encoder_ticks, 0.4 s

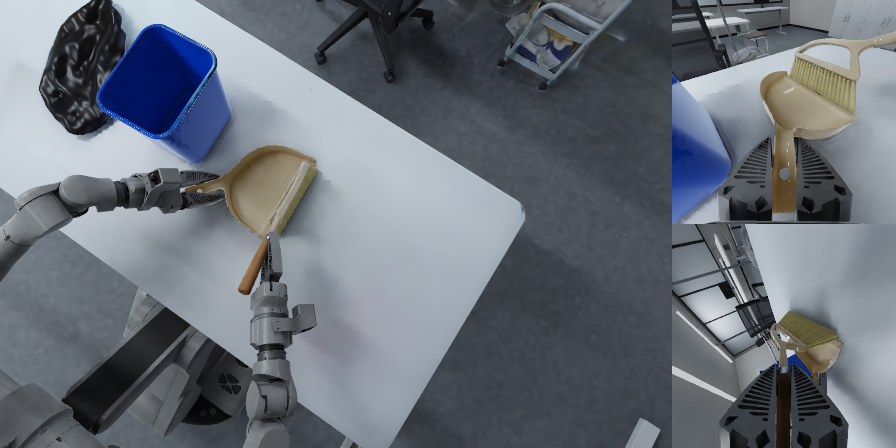R joints -103 -32 22 -134 154 -22 -25, 397 -150 159, 74 60 -30, -50 21 -84, 22. L joints 68 24 12 -144 0 72 -24, 438 78 27, 57 -40 -71, -60 -80 -3, 46. Camera 364 -351 1104, 15 10 -98, 56 -83 0
874,1682,2301,520,3799,1801,1767,22,2819,2321,2181,415,2043,2870,1780,46

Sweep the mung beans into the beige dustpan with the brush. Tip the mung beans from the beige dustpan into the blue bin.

856,1691,2311,533,3810,1768,1785,0,2819,2321,2181,415,2043,2870,1780,43
